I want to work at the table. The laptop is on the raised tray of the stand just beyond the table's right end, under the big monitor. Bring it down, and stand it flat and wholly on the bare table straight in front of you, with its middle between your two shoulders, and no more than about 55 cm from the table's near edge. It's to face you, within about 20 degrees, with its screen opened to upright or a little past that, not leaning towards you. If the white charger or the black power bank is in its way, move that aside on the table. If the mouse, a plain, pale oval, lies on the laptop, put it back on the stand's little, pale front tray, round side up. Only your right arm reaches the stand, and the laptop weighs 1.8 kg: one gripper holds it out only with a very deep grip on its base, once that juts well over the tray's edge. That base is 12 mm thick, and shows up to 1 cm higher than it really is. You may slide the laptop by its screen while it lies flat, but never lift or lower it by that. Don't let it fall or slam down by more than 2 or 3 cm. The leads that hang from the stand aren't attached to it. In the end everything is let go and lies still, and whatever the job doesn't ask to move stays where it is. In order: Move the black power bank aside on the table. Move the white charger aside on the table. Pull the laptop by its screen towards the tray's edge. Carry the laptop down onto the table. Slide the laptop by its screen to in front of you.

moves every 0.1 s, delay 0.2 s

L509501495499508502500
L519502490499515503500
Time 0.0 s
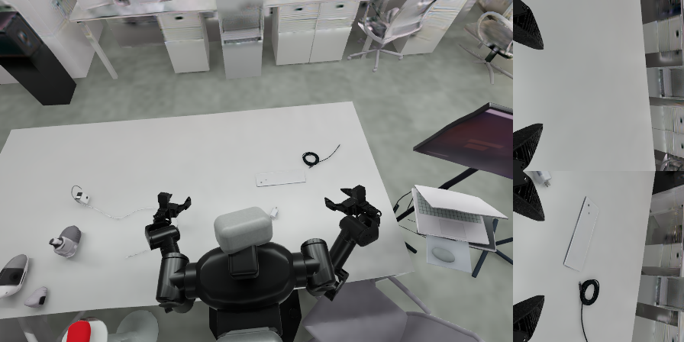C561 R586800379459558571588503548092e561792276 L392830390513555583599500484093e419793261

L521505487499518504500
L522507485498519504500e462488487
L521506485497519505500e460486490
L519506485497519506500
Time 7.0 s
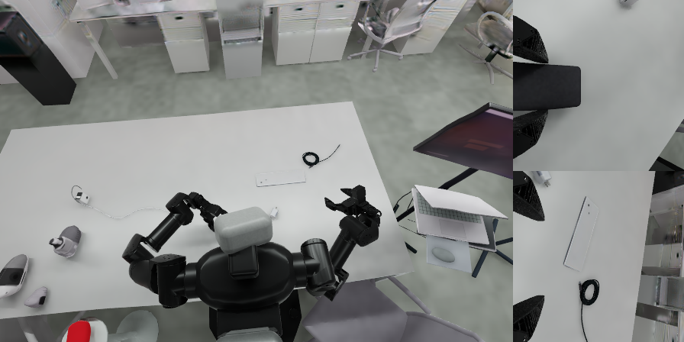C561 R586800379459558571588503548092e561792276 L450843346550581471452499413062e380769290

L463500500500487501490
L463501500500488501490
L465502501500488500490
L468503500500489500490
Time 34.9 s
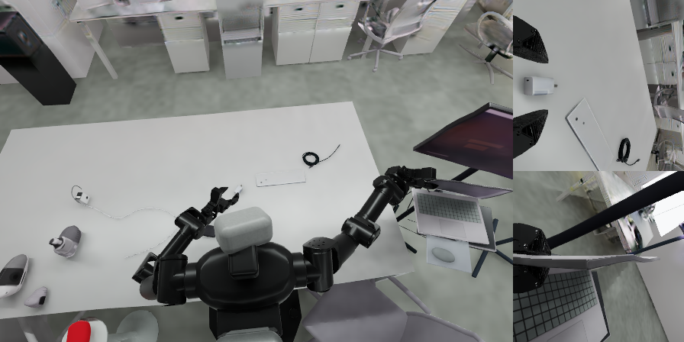C561 R712787382591541496483529406004e594758320 L462830396543549576587500451062e391783276

R500499502
hold
hold
hold
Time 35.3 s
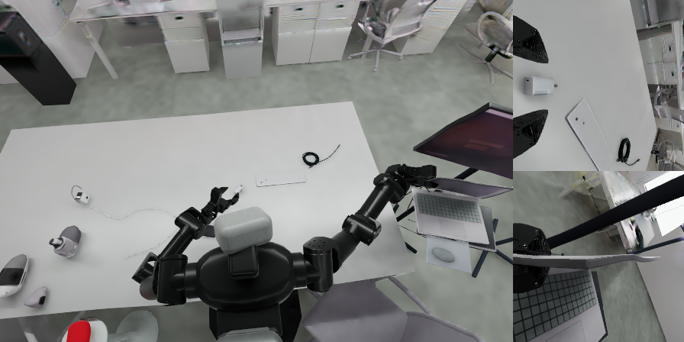C561 R712787382591541495482527405004e595756321 L462830396543549576587500451062e391783276

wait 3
R498499501
R497499501
R494499501
R493499501500501499497
R491499501
R489499501
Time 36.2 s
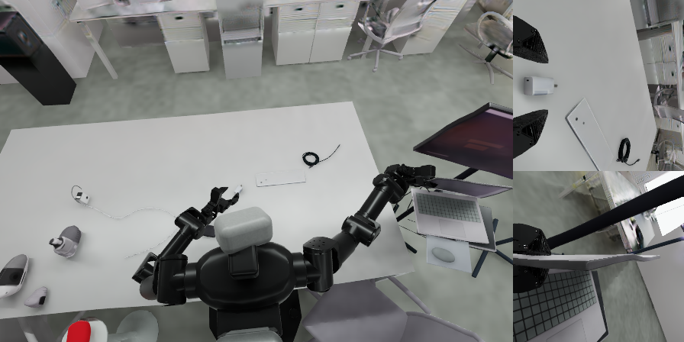C561 R711787382591541495482527405003e594758320 L462830396543549576587500451062e391783276

R489499500500502500497
R489500499
R489500498
R489500498501502500497
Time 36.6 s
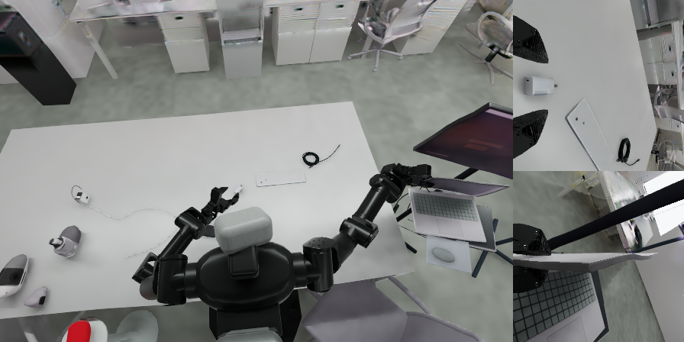C561 R706787383591540493481527405004e592761319 L462830396543549576587500451062e391783276

R490500498
R490500498
R490500498500502500496
R489500497500503500496
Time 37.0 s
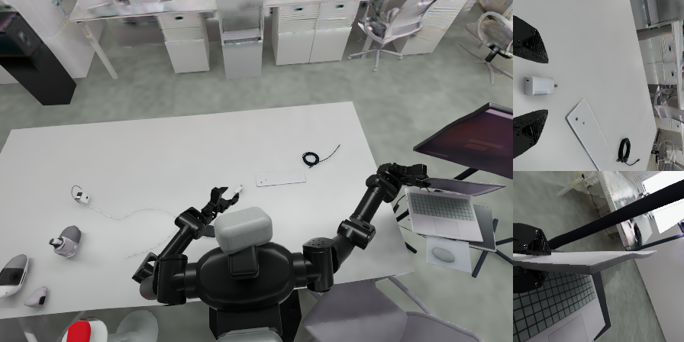C561 R702787383591540493481527406004e590764318 L462830396543549576587500451062e391783276

R489500497
R489500498
R489500498501502500496
R489500498
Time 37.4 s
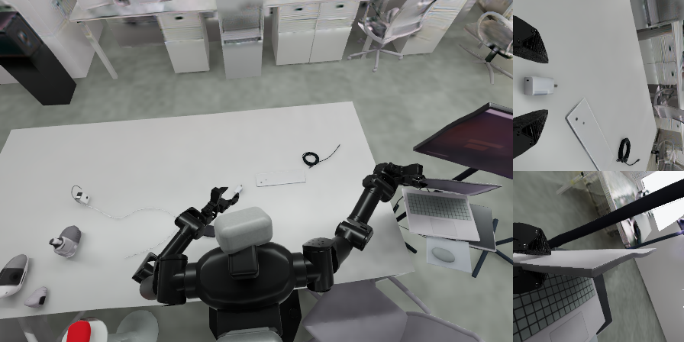C561 R698787382591540491479527406005e589766317 L462830396543549576587500451062e391783276

R489500498500502500495
R490500497
R493500498
R494500498e493504503
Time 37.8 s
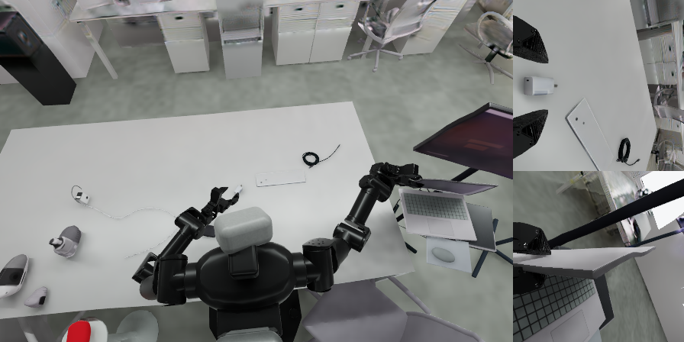C561 R694787382591540490478527406006e587768317 L462830396543549576587500451062e391783276

R493500498e491505503
R493500497
R493500497
R494500497
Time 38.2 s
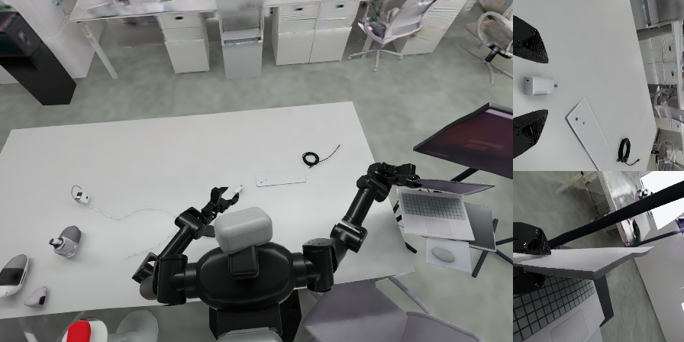C561 R692787382591540490478527406006e585770316 L462830396543549576587500451062e391783276

R494500497
R495500497
R495500497e493503504
R495500497e492503505
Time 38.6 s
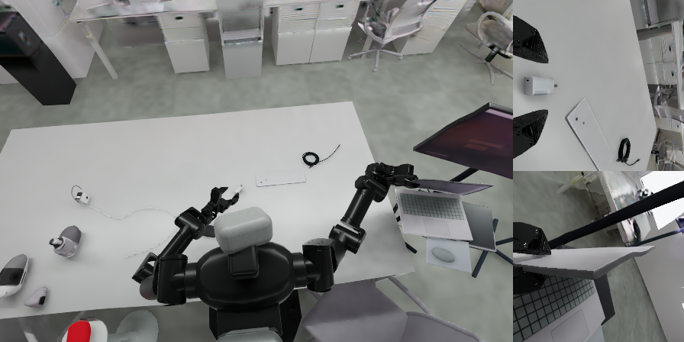C561 R690787382591540490478527406006e583772316 L462830396543549576587500451062e391783276

R495500497
R495500497
R496500497
R496500497
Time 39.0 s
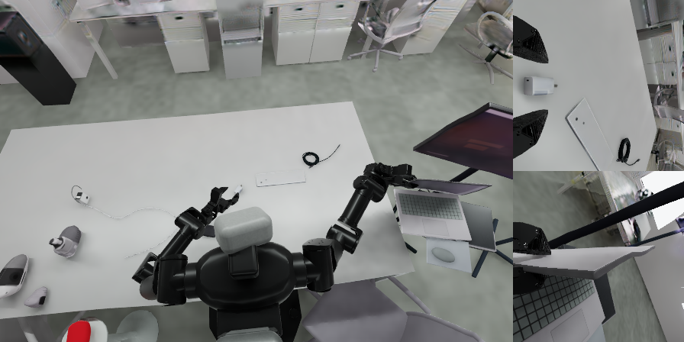C561 R688787382591540490478527406006e581773316 L462830396543549576587500451062e391783276

R495500497
R494500497e491503505
R494500498e490503506
R496500498
